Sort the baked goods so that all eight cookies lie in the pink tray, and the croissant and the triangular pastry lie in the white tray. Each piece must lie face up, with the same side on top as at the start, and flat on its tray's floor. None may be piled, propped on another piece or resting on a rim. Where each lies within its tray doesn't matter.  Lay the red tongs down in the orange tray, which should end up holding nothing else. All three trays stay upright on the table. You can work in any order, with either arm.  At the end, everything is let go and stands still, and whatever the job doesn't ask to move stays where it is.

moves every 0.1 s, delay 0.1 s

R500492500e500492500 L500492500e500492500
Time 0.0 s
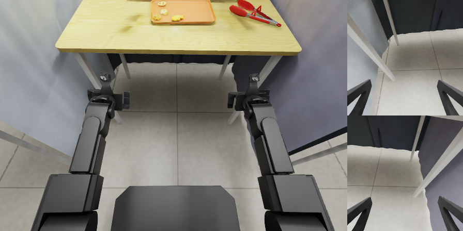C560 R574627353509551585599486498099e580606235 L440628353492552585599514501099e433606235

R500483501e500485500 L499488499e500485500
R500477501e500479501 L499481499e500479500
R500472501e500473500 L499475499e500473500
R500467501e500469500 L499471499e500469500
R501464501e501465500 L499467499e500465500
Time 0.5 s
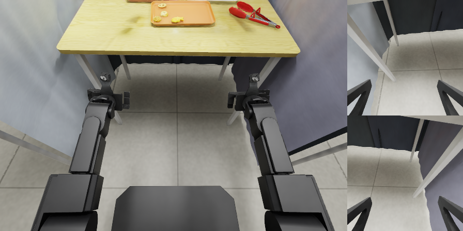C560 R574632354508552585599486499099e581611236 L439633353491552585599514502099e434612235

R500460501e500462500 L499464500e500462500
R498456502e499458500 L499460501e500458500
R499454502e499454500 L499460501e501454500
R499455502e499450500 L499459501e501450500
R499454503e498446500 L498458501e501446500
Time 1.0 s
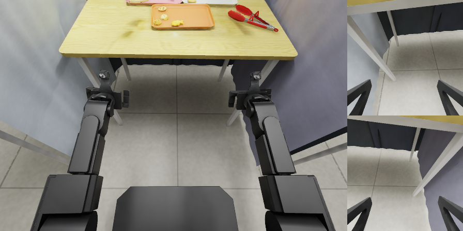C561 R575626349511553584599486496099e580608231 L441626351493553584599514500099e432608233

R498454503e497443500 L499458502e502442500
R498453504e495439500 L500458502e504439499
R498452504503499500500e494435500 L500458503e505435499
R498459505503499500500e493439499 L501465503e506438499
R498465505503499499500e492442499 L499472503e506442498
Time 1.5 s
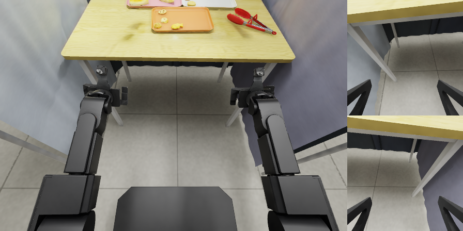C560 R575620350509553585599487498099e583605233 L440620349491553584599514502099e434606232

R499465504e492438498 L500471501e507438497
R498468503e492441498 L500474500e507441497
R498464503e492437499 L500469501e507437497
R499467503e492440498 L499474500e507440497
R499463504e492436498 L499469501e507436497
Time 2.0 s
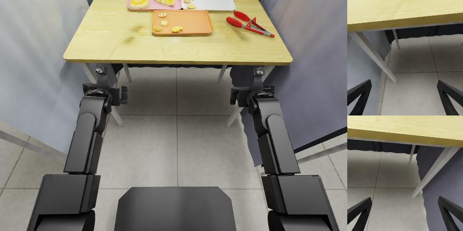C560 R575620352510553584599487497099e582606235 L440620352492553585599514501099e432606235

R500466504e491439498 L499473501e507439497
R499468504e491442498 L500475501e507442497
R500465504e491438498 L499472501e507438497
R500468503e491441498 L500474500e507441497
R500464503e491437498 L500470501e507437497
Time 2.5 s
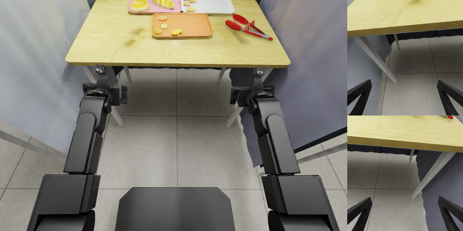C560 R574618352510552585599487497099e582604235 L440618353492552585599514501099e432604235

R500467503e491440498 L499474500e507440497
R500462504e491436498 L499469501e507436497
R500466503e491439498 L499473500e507439497
R500468504e491442498 L499475501e507442497
R500465504e491438498 L499472501e507438497
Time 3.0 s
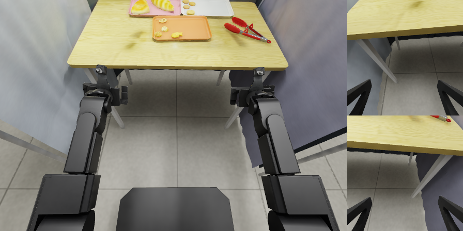C560 R575620353509552585599487498099e584606236 L441620352491552585599514502099e434607235

R499469503e491441498 L499474500e507441497
R500464503e491437498 L499470501e507437497
R500468503e491440498 L499474500e507440497
R500463504e491436498 L499470501e507436497
R500466503e491439498 L499473501e507439497
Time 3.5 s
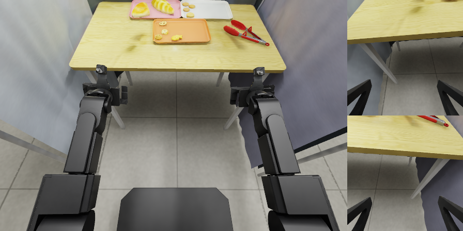C560 R574619351509553585599487498099e582605234 L440619351491552585599514502099e432605234

R500469504e491442498 L499476501e507442497
R500465504e491438498 L499472501e507438497
R500469503e491441498 L499474500e507441497
R500464503e491437498 L499469501e507437497
R500468503e491440498 L499474500e507440497
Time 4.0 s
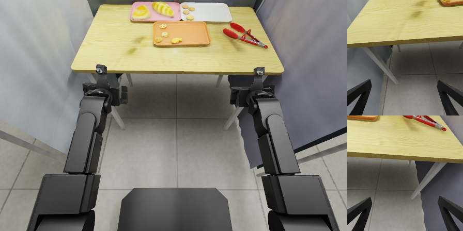C560 R576620350508552585599487499099e585606234 L442620349490552585599514503099e435606232

R500463504e491436498 L499469501e507436497
R500466503e491439498 L499473501e507439497
R500469504e491442498 L499475501e507442497
R500465504e491438498 L499472501e507438497
R499469503e491441498 L499474500e507441497
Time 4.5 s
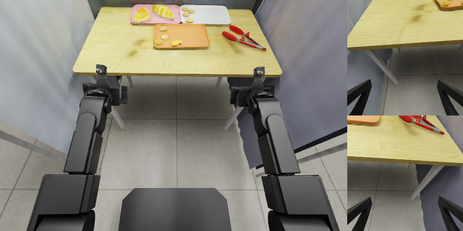C560 R574621352510552585599487496099e581607235 L440621353492552585599514500099e431608236

R500464503e491437498 L499470501e507437497
R500468503e491440498 L499474500e507440497
R500463504e491436498 L499469501e507436497
R500466503e491439498 L499473500e507439497
R500469504e491442498 L499475501e507442497
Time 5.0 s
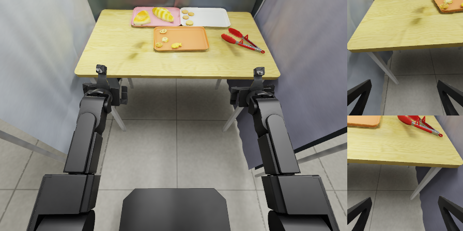C560 R574619352509553585599487497099e582604235 L440619352491553585599514502099e432605235

R500465504e491438498 L499472501e507438497
R500469503e491441498 L499475500e507441497
R500466503e491439498 L500472501e507439497
R500470503e491442498 L499476500e507442497
R500473503e491445498 L500478501e507445497
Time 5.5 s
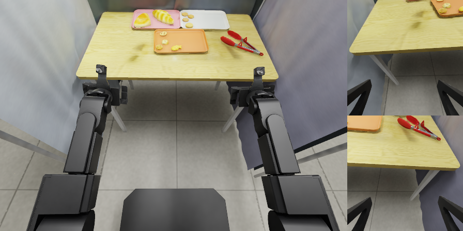C560 R574619351509552585599487498099e583605234 L440619350491552585599514502099e433605233

R500476503e491448498 L499481500e507448497
R500479502e492451498 L499484500e507451497
R502482501e493454498 L499485499e507454497
R502482501e493457498 L499486499e506457497
R501483500e493460498 L499485499e506460497
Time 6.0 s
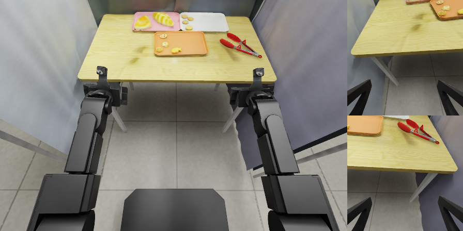C560 R574621353509551586599485498099e582606236 L439622353491552585599514502099e432606236

R500483501e493463498 L500485499e506463498
R498483500e494466498 L501484499e506466498
R499484500e495468498 L501484499e505468498
R500483500e496471498 L499485499e504471498
R500484499e497474498 L498485499e503474498
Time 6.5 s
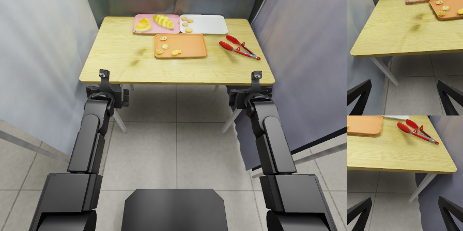C560 R572622349510551586599485497099e578604231 L438623350492552585599514501099e430604232

R500484499e498476499 L498485498e502476498
R500483500e499479499 L499484498e501479498
R500485500e499482499 L500484499e501482499
R500487500e499485499 L500486500e501485500
R500490500e499488499 L500489501e501488500
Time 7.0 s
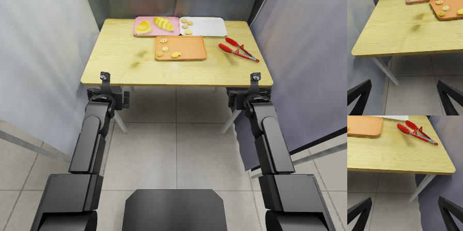C560 R574626354509551586599486498099e581606236 L440627353491552585599514502099e434607235

R500493500e499491499 L500492501e501491500
R500496500 L499495500
R499498500 L499497500
hold
hold
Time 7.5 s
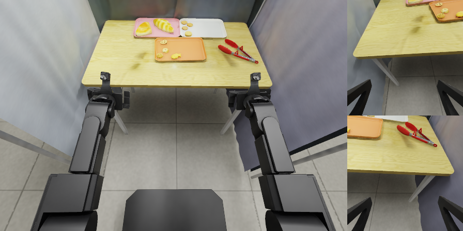C560 R578625352510551585599486497099e583605234 L443627353492552585599514501099e436606235

B505500500
B510499500
B515499500
B519499500
B520499501
B520498501
B520498501
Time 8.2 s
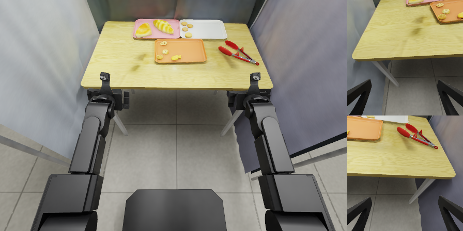C560 R573626357508551586599486499099e582606239 L439628354490552585599514503099e435606236

B520498500
B521498500
B521498501
B521498501
B521498501
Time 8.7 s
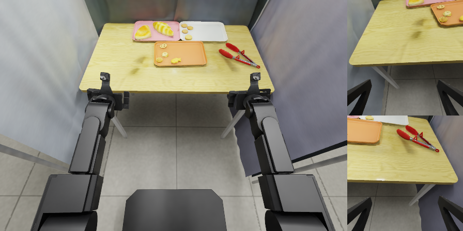C560 R577627355509551586599486498099e583607236 L442629354491552585599514502099e436608236

B521498501
B521498501
B520498501
B520498501
B520498501
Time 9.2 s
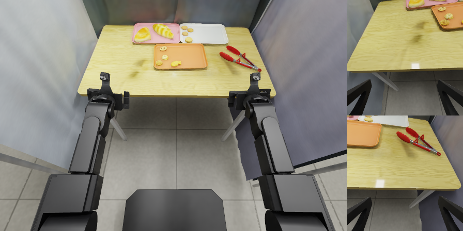C559 R576627354510551586599486497099e582607236 L442629354492552585599514501099e435607236

B520498501
B521498501
B521498501
B521498501
B521498501
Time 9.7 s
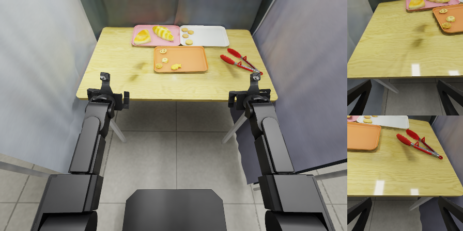C560 R576626354510551586599486497099e582606236 L441628353491552585599514501099e435606235

B521498501
B521498501
B520498501
B520498502
B520498501
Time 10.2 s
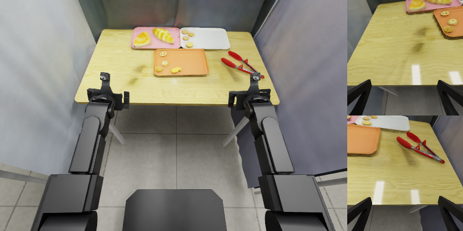C560 R574627354509551586599486498099e580607236 L439629353491552585599514502099e433608235

B520498501
B521498501
B521498501
B521498501
B521498502
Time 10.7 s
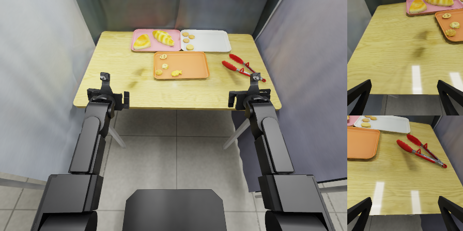C560 R573629352509551586599486498099e580609233 L439630351491552585599514502099e433609233

B521498501
B520498501
B520498501
B520498501
B520498502
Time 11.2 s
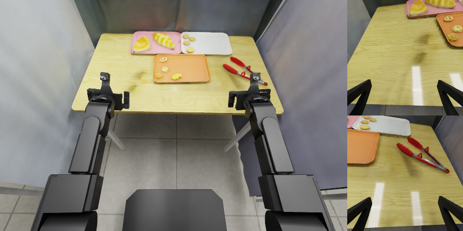C560 R574625355509551586599486498099e581605237 L439626353491552585599514502099e434605235

B521498501
B521498501
B521498501
B521498501
B521498501
